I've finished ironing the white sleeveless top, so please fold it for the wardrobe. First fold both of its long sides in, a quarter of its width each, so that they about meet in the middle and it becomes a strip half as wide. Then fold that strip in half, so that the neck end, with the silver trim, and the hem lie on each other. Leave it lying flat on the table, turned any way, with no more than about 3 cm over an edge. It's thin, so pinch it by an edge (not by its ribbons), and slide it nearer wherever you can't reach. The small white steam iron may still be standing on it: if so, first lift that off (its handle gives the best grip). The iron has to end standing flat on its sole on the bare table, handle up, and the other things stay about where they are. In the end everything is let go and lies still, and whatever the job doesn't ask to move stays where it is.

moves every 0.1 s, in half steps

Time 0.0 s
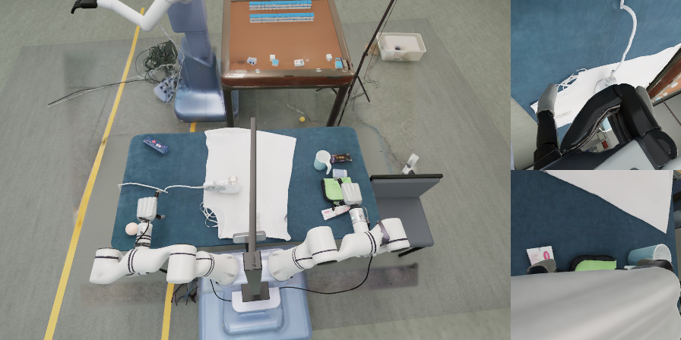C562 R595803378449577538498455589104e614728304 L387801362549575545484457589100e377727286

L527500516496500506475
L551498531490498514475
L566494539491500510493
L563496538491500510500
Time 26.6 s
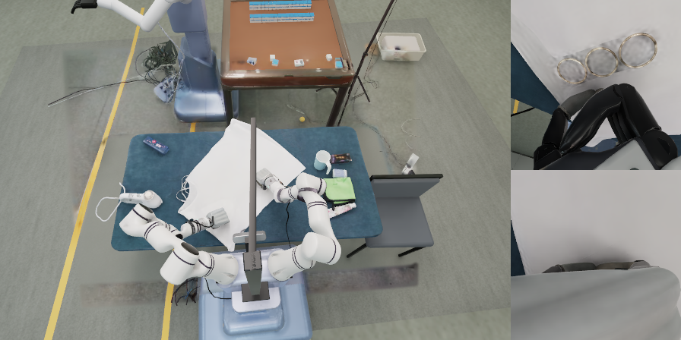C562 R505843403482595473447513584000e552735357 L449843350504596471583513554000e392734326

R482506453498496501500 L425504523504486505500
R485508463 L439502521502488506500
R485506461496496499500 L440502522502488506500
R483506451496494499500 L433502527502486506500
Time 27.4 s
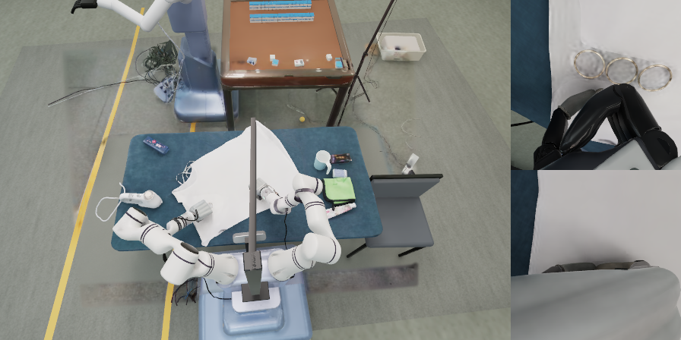C562 R499843390483595473442513581000e549735357 L429843360506597476571513569000e389732322

R492506463 L463502527501490504500
R492508465496496501500 L468502525501492504500
R494508462 L472500529501490504500
R494508462 L472500530502488506500
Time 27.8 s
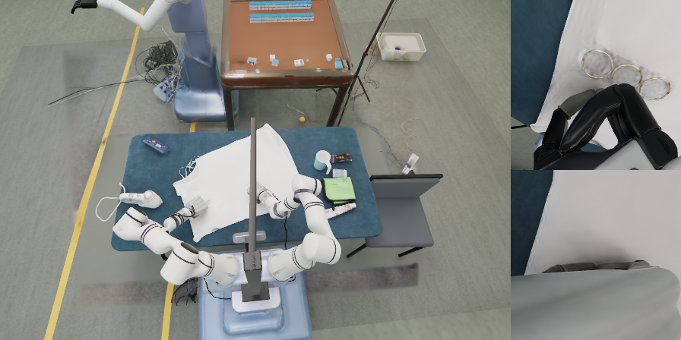C562 R496843384483595473441512580000e548736356 L422843366507597478565513575000e389732322

R497506473 L483502518501494504500
R498506475497498497500 L487502517499494503500
R497506473 L489502518499494503500
R497506473496498499500 L487500519501494502500
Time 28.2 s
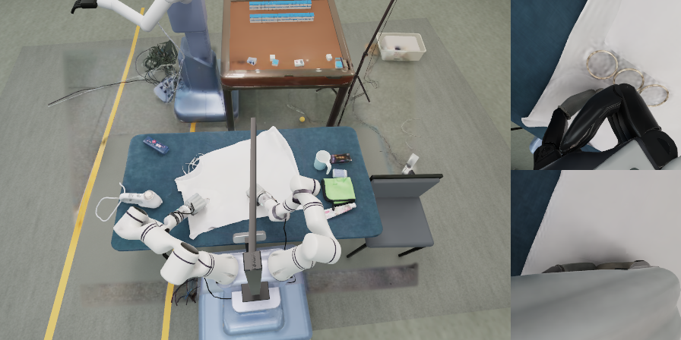C562 R496843381484595473440513579000e547737356 L420843369506597478562513578000e389732323

R498506475 L489500516
R499506479 L492500513501496502500
R499506479 L494500513
R501506478 L494500513
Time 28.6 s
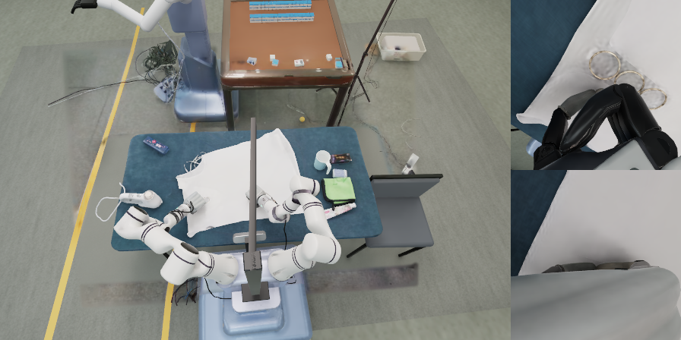C562 R495843379483595472440513579000e547737356 L419843371506597479560513579000e390732323

R501508478 L494500515
R501508483 L495500510
R502506487 L497500505
R502506487
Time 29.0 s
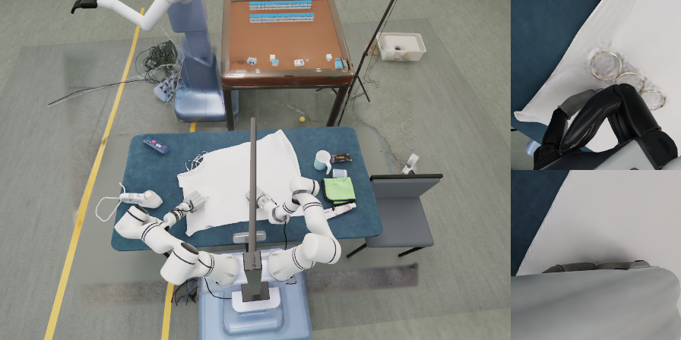C562 R495844378483595472440513579000e546738356 L419843373506597479560513579000e390732323

R502506489 L499502503
R500500500500500500500 L500500500
hold
hold
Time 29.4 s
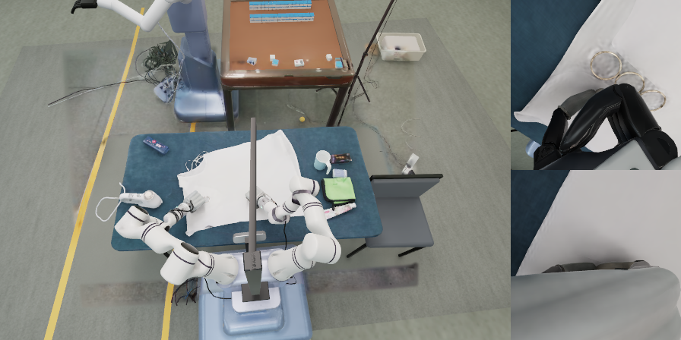C562 R495844378483595472440513579000e547738356 L419843373506598479560513579000e390732323

hold
hold
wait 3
R519468494501508504540
R539434489502514506540
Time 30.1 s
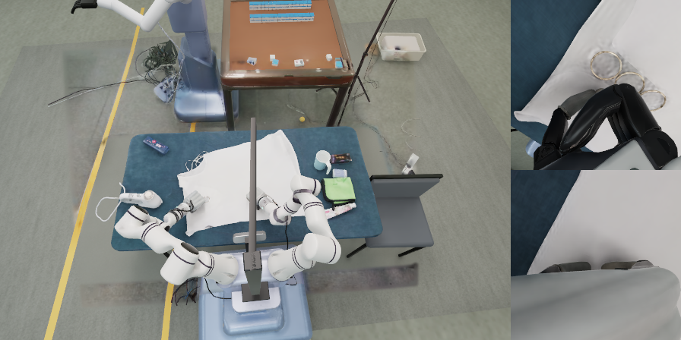C562 R497840375482594472442513580022e549736356 L419843373506597479560514579000e390732324

R554434497504518507523
R561452498507520508505
R555468494504518507500
R557472493504516507500
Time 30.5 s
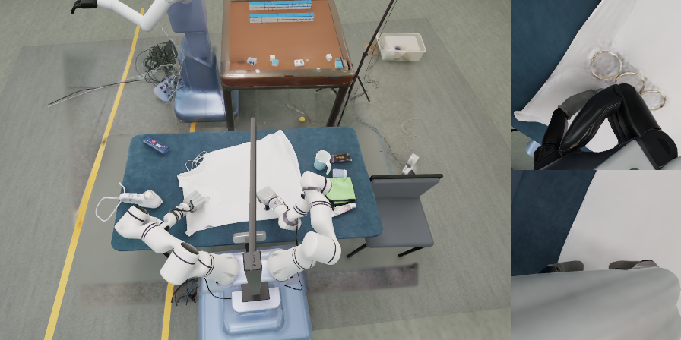C562 R508831373474593476451508587033e558733357 L419843373506597479560514579000e390732324

R563474492504516507500
R563480493504514505500
R563484493506514504500
R568486490506516506500
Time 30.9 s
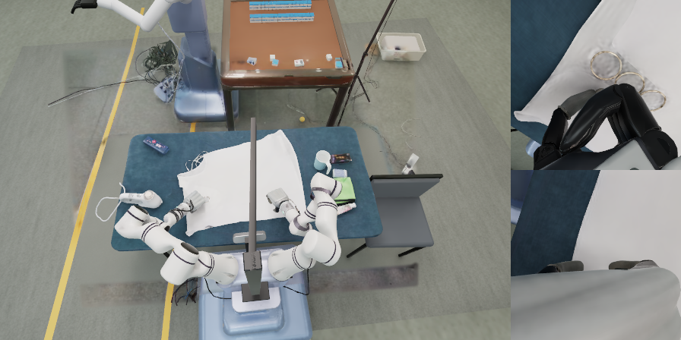C562 R519828370468593480459505591033e566734355 L419843373506597479560514579000e390732324

R564488489504514505500
R564492491504514505500
R569496491504516507500
R566498490504514505500
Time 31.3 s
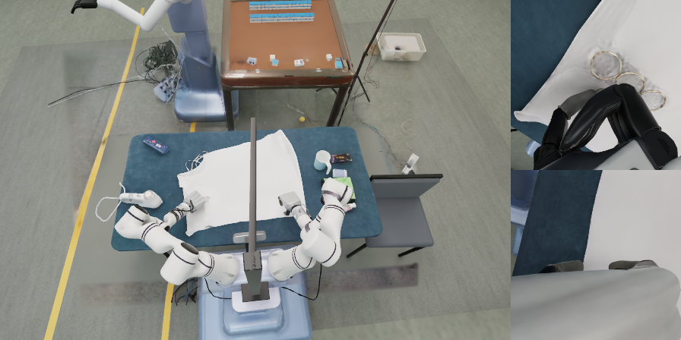C562 R534828366462591486469502595033e578738350 L419843373506597479560514579000e390732324

R564504491506514504500
R563510492506516506500
R558512491504516505500
R535506497503510503500
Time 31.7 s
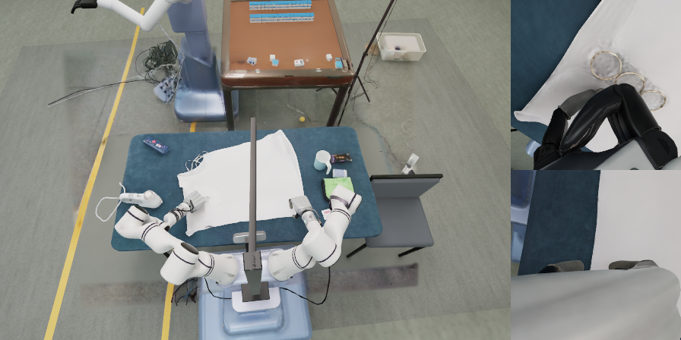C562 R545830363457590491479500598033e586742344 L419843373506597479560514579000e390732324

R523512501503508503500
R518518502503506503500
R519518500503506501500
R513514502503504501500
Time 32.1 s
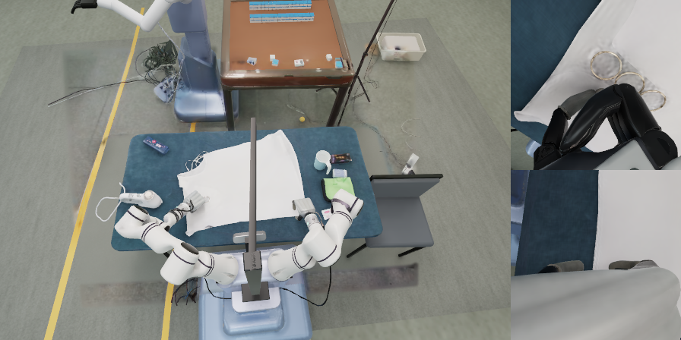C562 R548834362455589494483499599033e588745341 L419843373506597479560514579000e390732324

R511510502503504501500
R510508503
R509508501503504501500
R509510501
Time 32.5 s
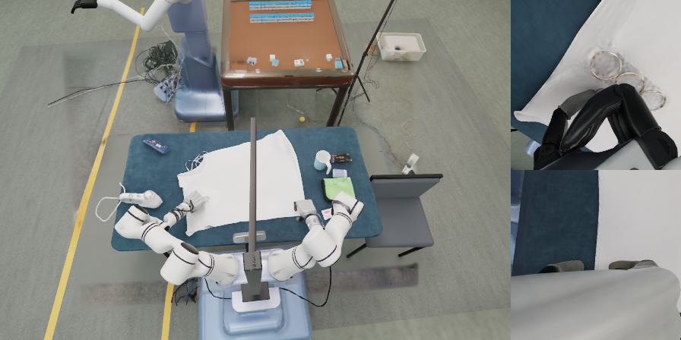C562 R550836362454589495486498599033e589747339 L419843373506597479560514579000e390732324

R510508503503504501500
R508504504
R504500505
R502496506
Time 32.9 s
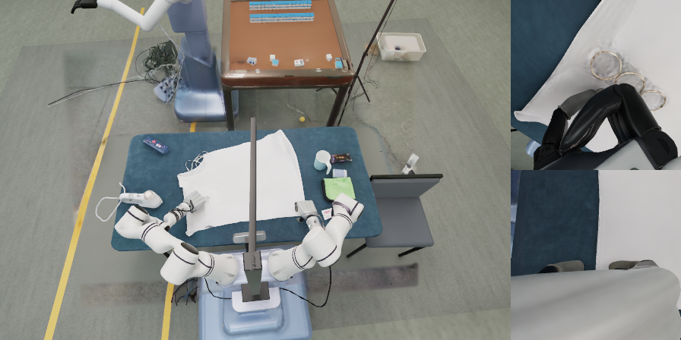C562 R551838362454589496487498599033e589748338 L419843373506597479560514579000e390732324

R502496506
R502496506
R502496506
R502496506
R501498504
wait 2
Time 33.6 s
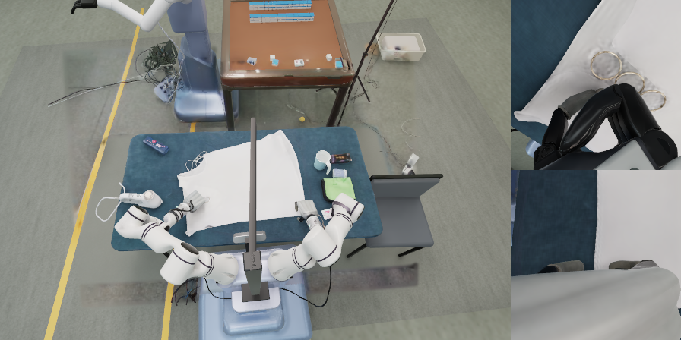C562 R551837362454589496487497599033e589748338 L419843373506597479560514579000e390732324

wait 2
R498506501
R498512501503500501500
R497512499
R499512496
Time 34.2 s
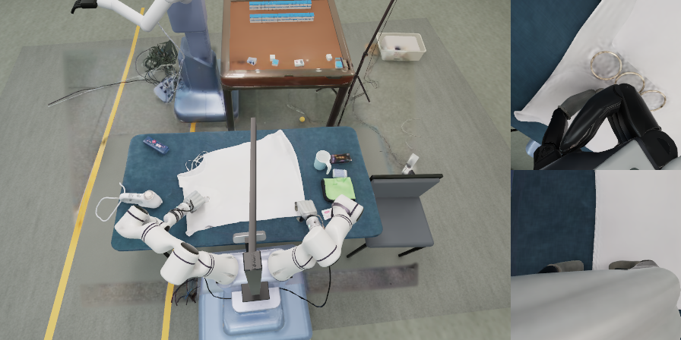C562 R551839363454589498487496599033e589750337 L419843373506597479560514579000e390732324

R499512496
R499512496
R497512497
R499514498
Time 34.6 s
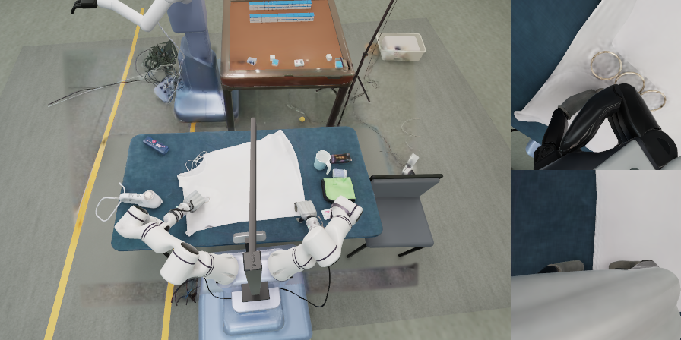C562 R551841363453589498487495599033e588751337 L419843373506597479560514579000e390732324

R499512498
R499512498
R499516496
R500500500500500500500
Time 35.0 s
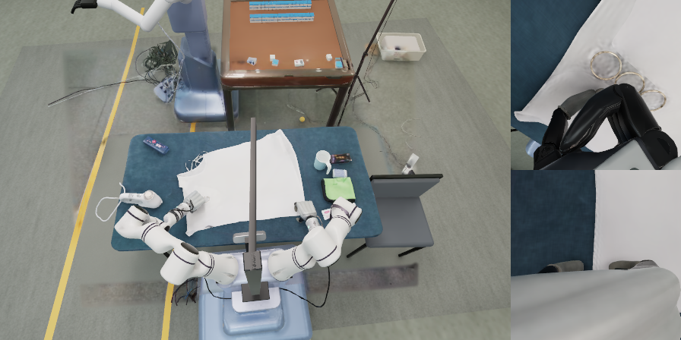C562 R551842363453588499488494599033e588753336 L418843373506597479560514579000e390732324

R500500500
hold
hold
hold
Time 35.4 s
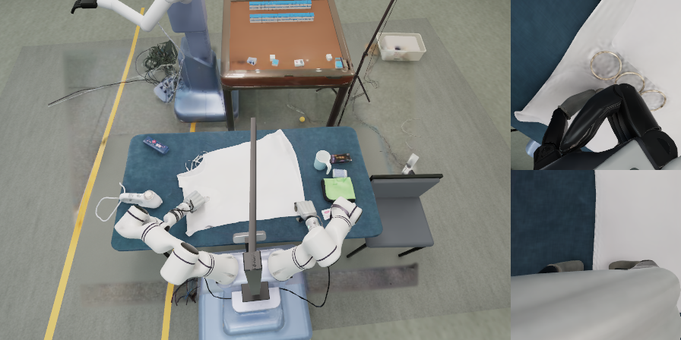C562 R551842363453588499487494599033e588752336 L418843373506597479560514579000e390732324

R499504498500500500492
R497506499500500500492
R496508499500500500484
R495510497500500500484
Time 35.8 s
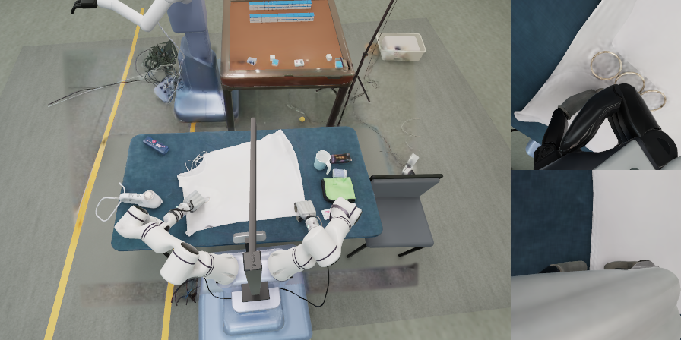C562 R550842364453588500488494599018e588753336 L418843373506597479560514579000e390732324

R496510495498500501488
R499508496498500501491
R499506496
R497506497
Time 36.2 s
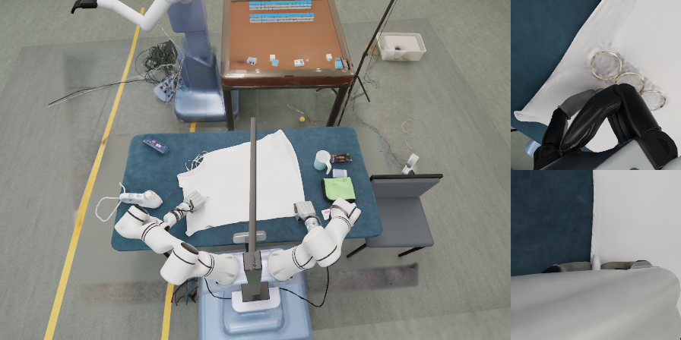C562 R550843364453588500488494599008e588754336 L418843373506598479560514579000e390732324

R497506497
R499504496
R499500496
R501500497
R500500500
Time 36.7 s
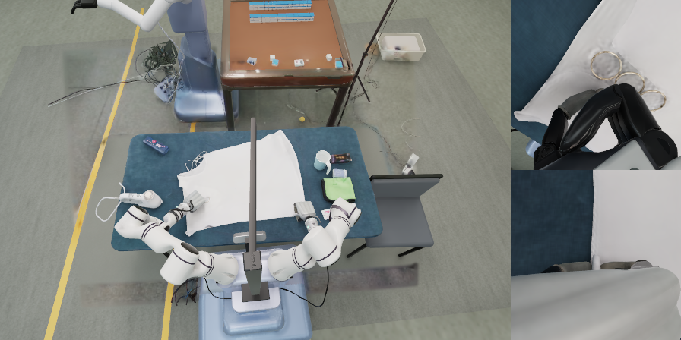C562 R550843363453588499488494599008e588754336 L418843373506598479560514579000e390732324

hold
hold
hold
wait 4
R500472500504500492498
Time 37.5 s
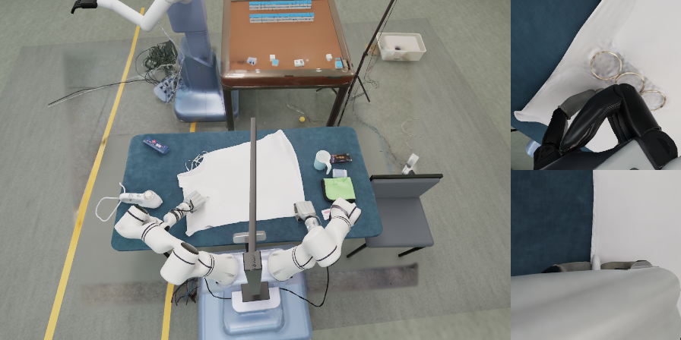C562 R550842363454589499487494599008e588753336 L418843373506598479560514579000e390732324

R499446498506498485498
R498426507514498487498
R498420511523498488498
R493422523528494488498
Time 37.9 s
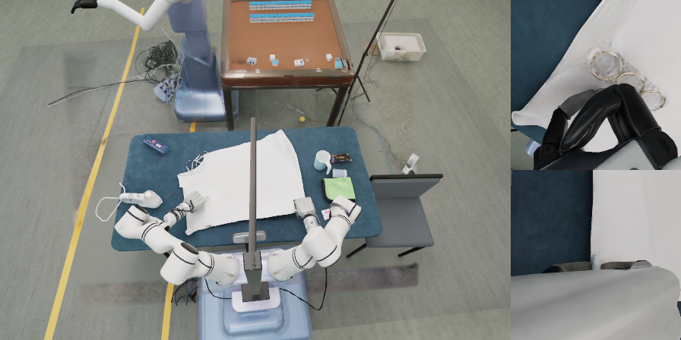C562 R549830364462592507484486598008e588751338 L419843373506598479560514579000e390732324

R492426532530492488498
R488430546530488490498e510492499
R484436554529486492498e516482499
R484448560524486496498
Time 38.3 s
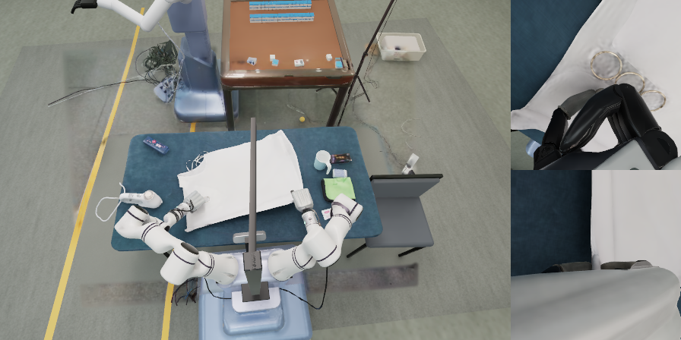C562 R545815374467592524473467590008e588749339 L419843373506598479560514579000e390732324

R483458563520484495498
R487470549516488497498
R485476549510488499498e506466511
R483480561506484498498e504452518
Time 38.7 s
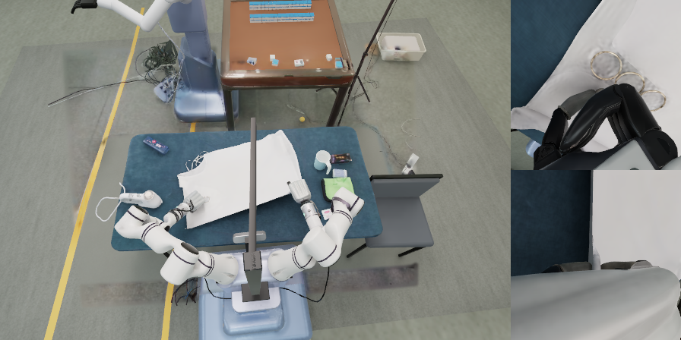C562 R542810385466590527463461584008e588742343 L419843373506598479560514579000e390732324

R484480554506486498498
R484488554501488497498
R481496563497488499498
R483494554499490498498
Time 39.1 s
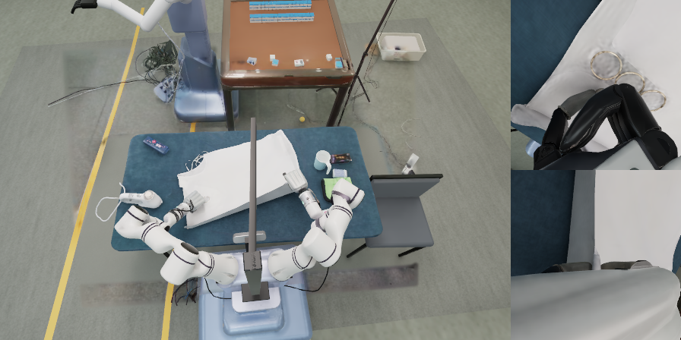C562 R538809395464590524456461581008e586734347 L419843373506598479560514579000e390732324

R483502554493492498498
R481512563487490498498
R483506554491492499498
R484518548489494498498
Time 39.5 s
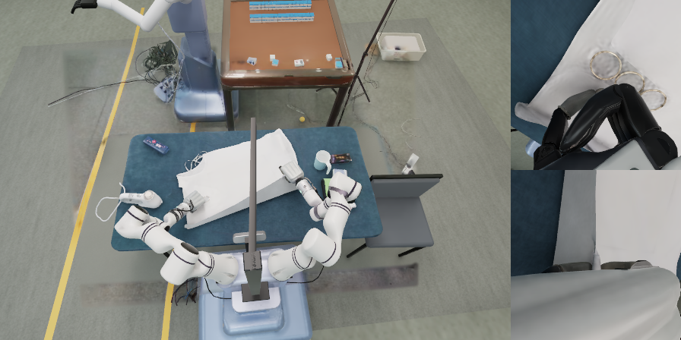C562 R534812406464593513450470581008e581726351 L418843373506598479560514579000e390732324

R482532553482492498498
R484524546486492496498
R486532539484494497498
R486548539478494499498
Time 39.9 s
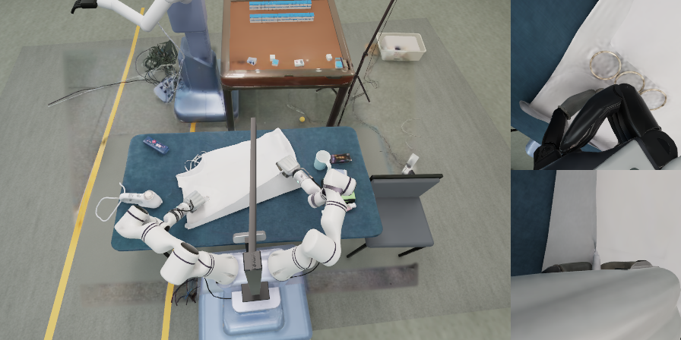C562 R532818414465594500447480582008e576724353 L418843373506598479560514579000e390732324

R487540532484494497498
R491540522487494498498
R491542518485496501498
R494540515489496499498
